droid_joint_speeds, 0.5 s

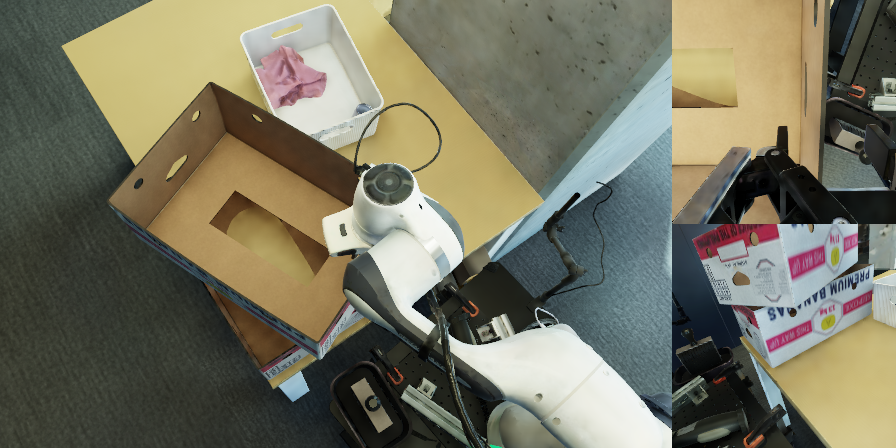R joints -31 -22 37 -117 14 98 -107, 454 112 459, -1 2 -100, -94 -33 0, 60. Camera 241 366 1509, 28 -22 -93, -61 -79 1

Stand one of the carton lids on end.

[0.01, 0.03, 0.07, -0.28, 0.02, 0.30, -0.01, 0.32]
